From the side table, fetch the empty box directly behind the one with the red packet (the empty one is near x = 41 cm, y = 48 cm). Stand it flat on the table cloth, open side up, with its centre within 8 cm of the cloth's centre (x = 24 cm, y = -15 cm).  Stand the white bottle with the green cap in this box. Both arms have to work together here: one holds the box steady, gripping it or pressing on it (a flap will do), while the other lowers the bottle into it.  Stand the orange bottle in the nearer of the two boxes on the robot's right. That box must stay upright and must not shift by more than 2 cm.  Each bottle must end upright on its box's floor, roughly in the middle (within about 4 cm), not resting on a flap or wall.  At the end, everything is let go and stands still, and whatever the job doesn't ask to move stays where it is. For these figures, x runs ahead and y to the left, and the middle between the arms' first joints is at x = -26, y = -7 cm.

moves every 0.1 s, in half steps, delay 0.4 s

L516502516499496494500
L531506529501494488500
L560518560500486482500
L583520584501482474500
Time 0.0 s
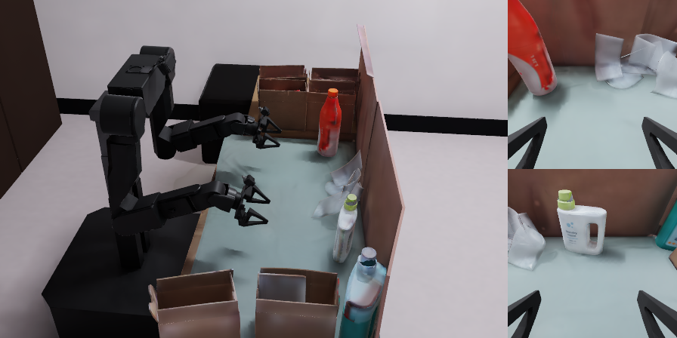C534 R511767583594534491491500400099e394779583 L525767698593536492491501400099e410779720

L595528599501480474500
L595536601501480474500
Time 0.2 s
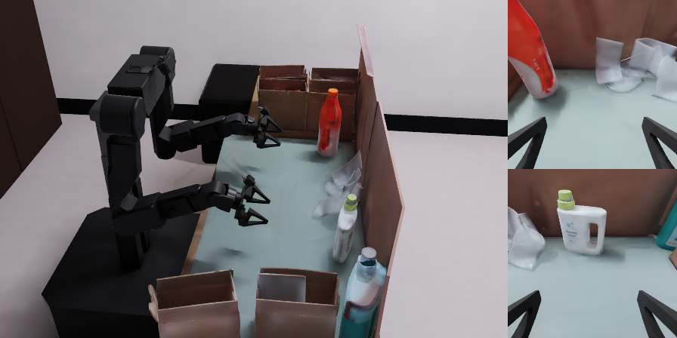C534 R511767583594534491491500400099e394779583 L527767699595530493492501400099e411779720

L593540599500478476500
L590542595498480478500
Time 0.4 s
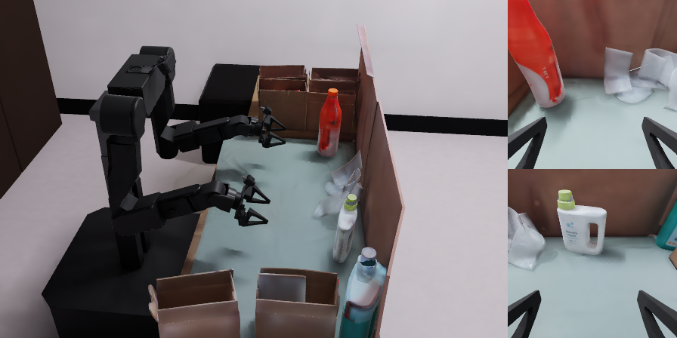C534 R511767583594534491491500400099e394779583 L535766707598518499498502400099e414779721

L572536573498484484500
L554534559499488492500
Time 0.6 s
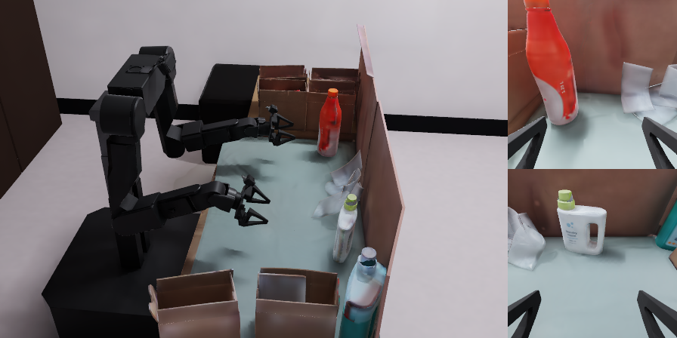C534 R511767583594534491491500400099e394779583 L544767716600505505505503400099e420778722

L525524530500494498500
L510518515
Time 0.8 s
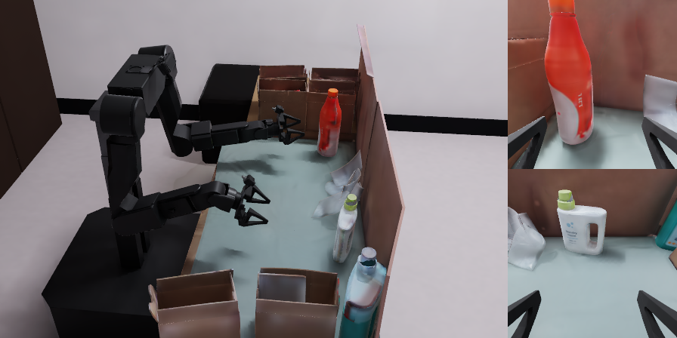C534 R511767583594534491491500400099e394779583 L553769725599494512512501401099e428777723

L501506506
L501504506
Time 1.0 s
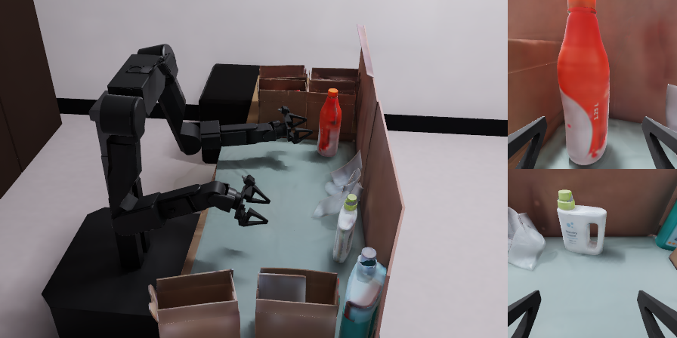C534 R511767583594534491491500400099e394779583 L558770730598489516517500401099e433776723

L501504506
L501502506
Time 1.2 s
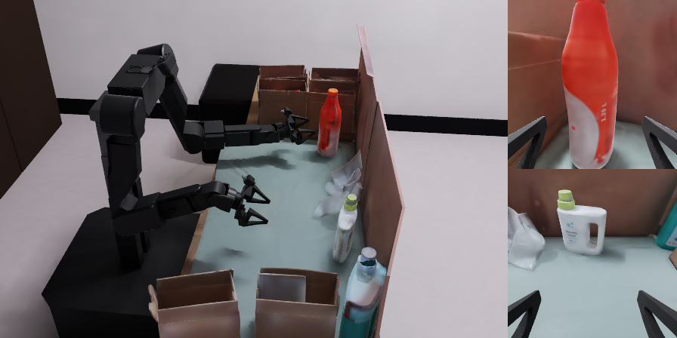C534 R511767583594534491491500400099e394779583 L559772731598490517517500402099e435775723

L500498504
hold
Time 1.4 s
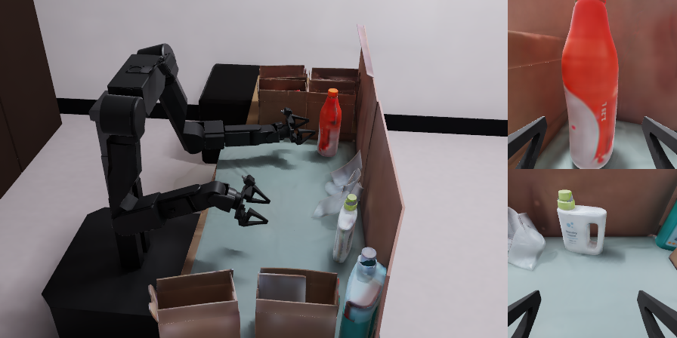C534 R511767583594534491491500400099e394779583 L559772731598490517517500402099e435775723

hold
hold
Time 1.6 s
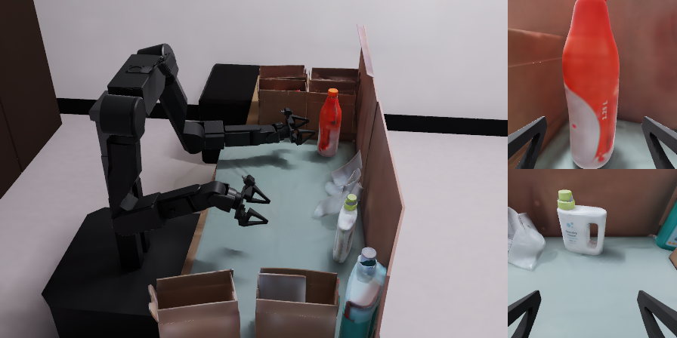C534 R511767583594534491491500400099e394779583 L559773732598490518518500402099e435775724

L519496506
L537494510
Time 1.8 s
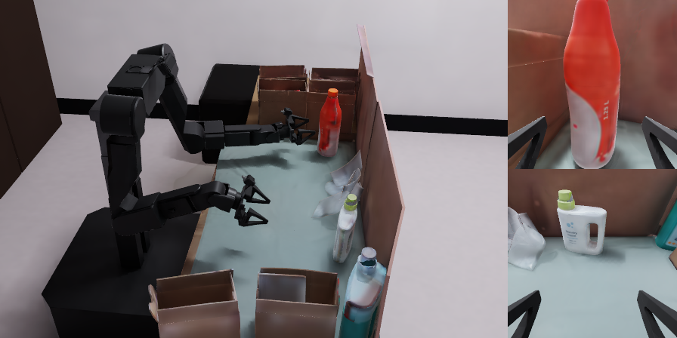C534 R511767583594534491491500400099e394779583 L559773732598490518518500402099e435775724

L554490515
L558492512
L559500510
L561504506
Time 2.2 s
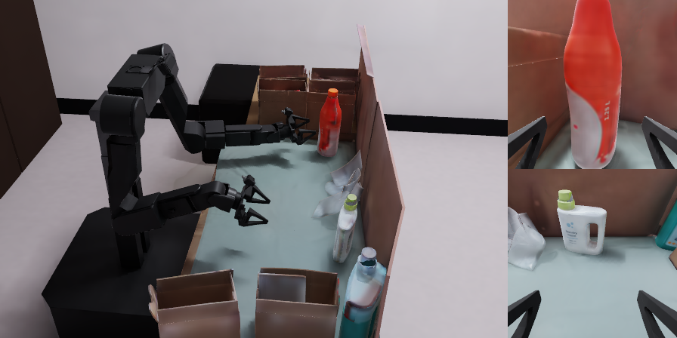C534 R511767583594534491491500400099e394779583 L562772733598490518518500402099e438774724

L557506502
L550506499
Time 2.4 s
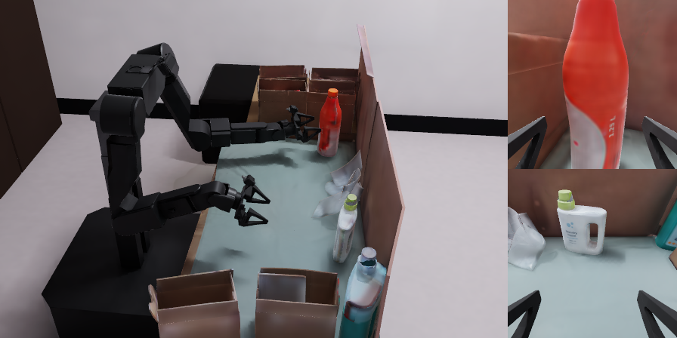C534 R511767583594534491491500400099e394779583 L568770735598489518518500402099e444771725

L528508499502502502460
L510510499502502502460
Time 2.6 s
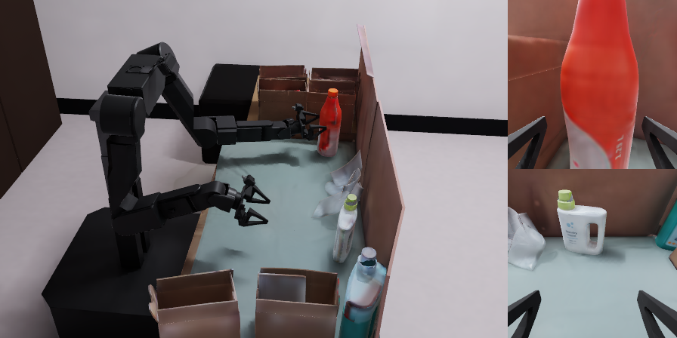C534 R511767583594534491491500400099e394779583 L574769737598489519519500402099e449769725

L498510500502500504460
L498510500502500504460
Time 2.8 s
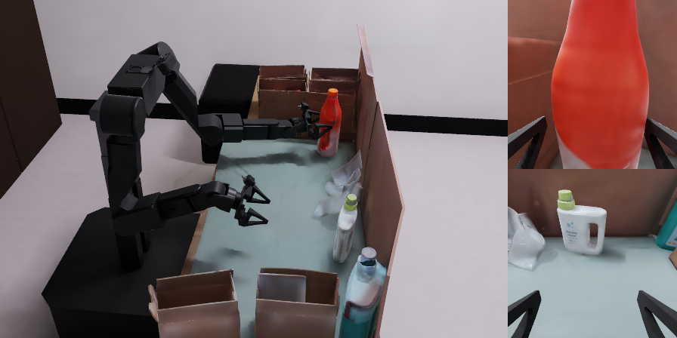C534 R511767583594534491491500400099e394779583 L579769737598489518518499402099e454766726

L498508500502500502460
L496508502502500502460
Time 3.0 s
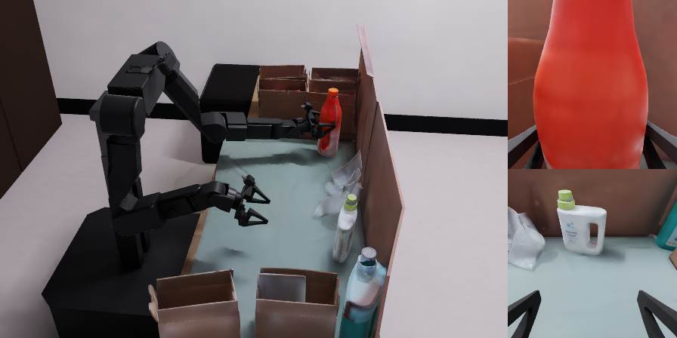C534 R511767583594534491491500400099e394779583 L580769736598488518518499402080e456765726

L502492502
L508468503
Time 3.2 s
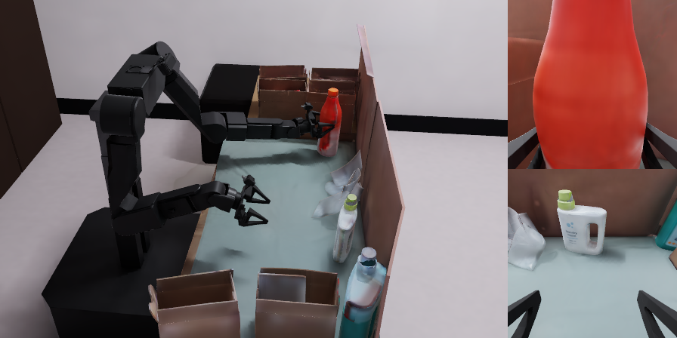C534 R511767583594534491491500400099e394779583 L580769736598489518518499402080e456765726

R505490510500496498468 L508428503
R510482519502492496468 L508392501
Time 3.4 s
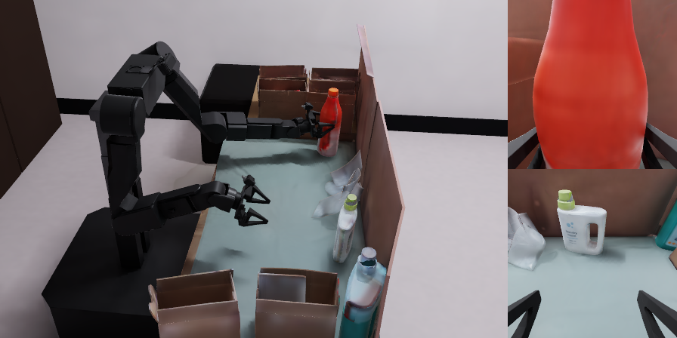C534 R511767583594534491491500400099e394779583 L580769736598489518518499402080e457764726

R520462536503486492481 L482384458503512490490
R528444553503480488500 L457372412504524481490
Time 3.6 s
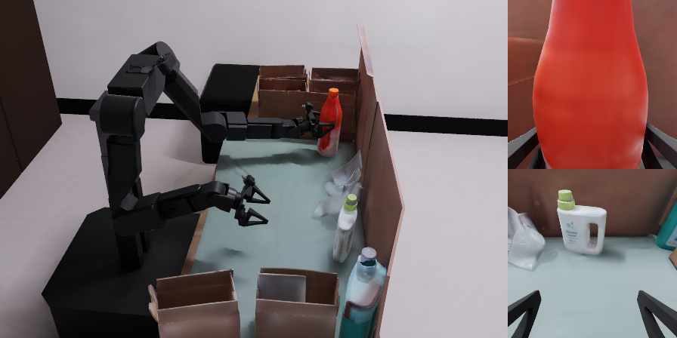C534 R511767583594534491491500400099e394779583 L581769736598492517517499402080e457764726

R533428567502476484500 L442374369504534476490
R533424571502474484500 L441372341497540474490
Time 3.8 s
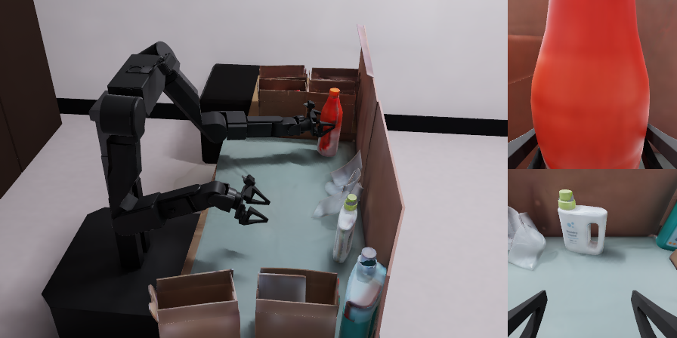C534 R511767583594534493492500400067e394779583 L581769736598500518518499402080e456765726

R534424573502472484500 L440374325495542472490
R534424573502472484500 L439380319495542474490
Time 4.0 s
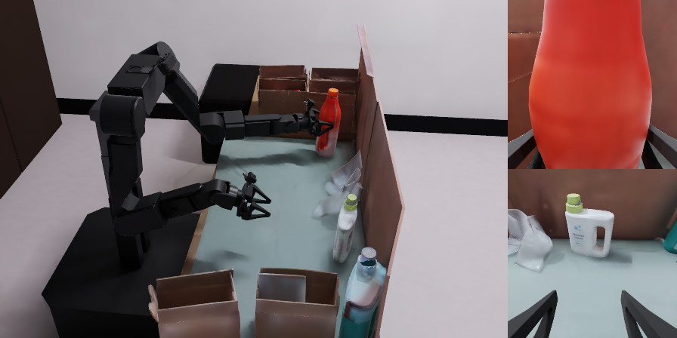C534 R514763588595531499499502400066e397779582 L576768733599504513513501401080e451767727

R535426571502474484500 L448388328494542477490
R535428571502474484500 L457390338494540477490
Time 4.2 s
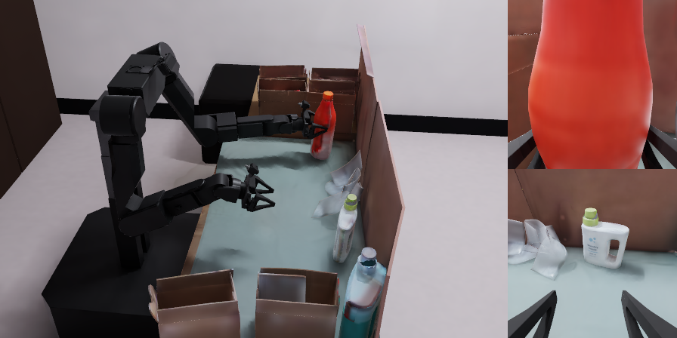C534 R517757595596527508508503400066e402779582 L571767722600506502502502400080e445770726

R536432573505472485500 L466390343494538477490
R536438573505472487500 L469392336492540477490
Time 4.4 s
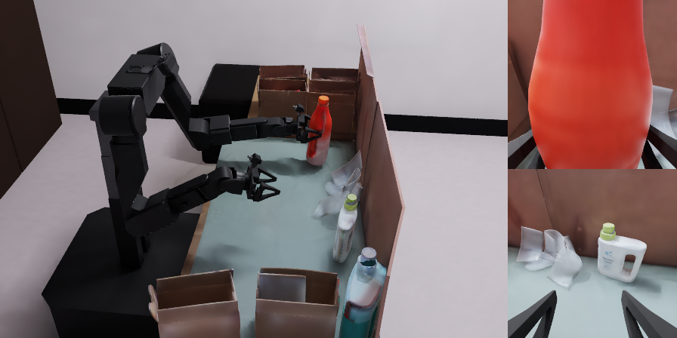C534 R520749602596522518518503402066e408779581 L564766706599506488488501401080e441773724

R537440571503474488500 L472396328490544479490
R538440575503474488500 L474398326490544481490
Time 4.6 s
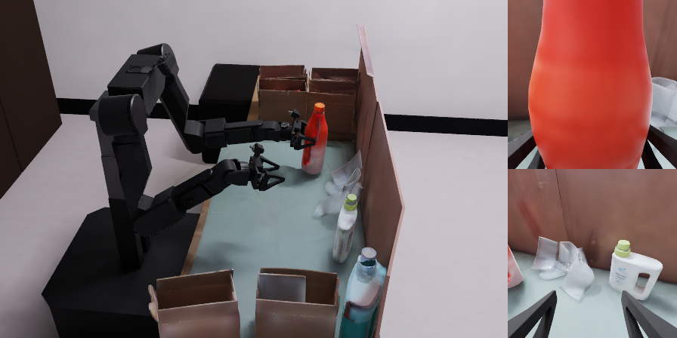C534 R523741609595515527527502404066e415778581 L560766692597507475475501403080e439774722

R533444571505474489500 L484392343488538479490
R531450565505476489500 L492390360486532479490
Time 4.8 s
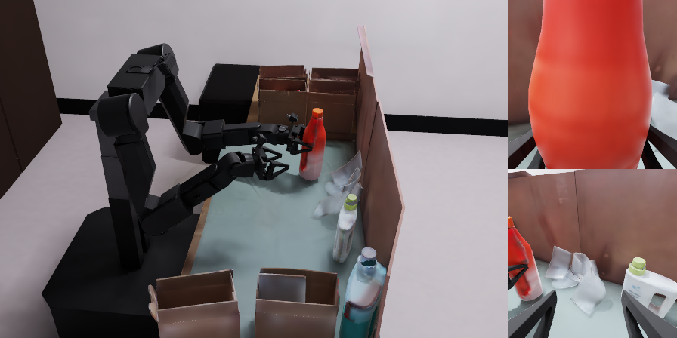C534 R526735615593510536536502407066e422776580 L557765679593507464464501407080e439774720

R525466548503484494500 L497392394488524481490
R520478538504488498500 L499398416488520481490
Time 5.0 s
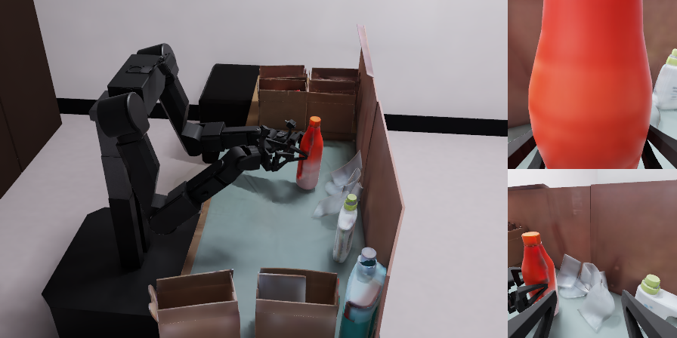C534 R530729622590506544544500410066e429774580 L552767664586509450450500413080e441774718

R509490525502492498500 L502398445486512481490
R506498516 L506398463486506481490
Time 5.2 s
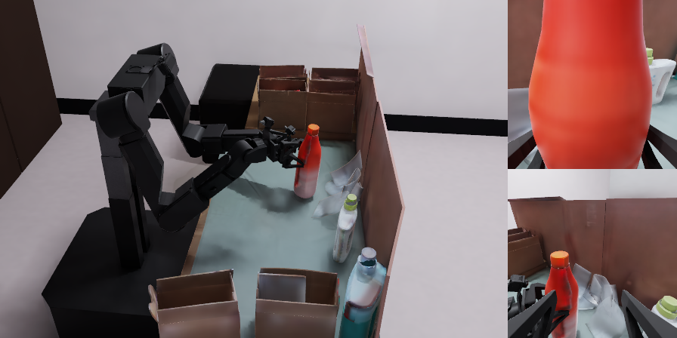C534 R532723628586501551551499414066e435772581 L551766652581509441441500419080e443774715

R503502510 L507396469486504479490
R501502508 L507394469486504479490
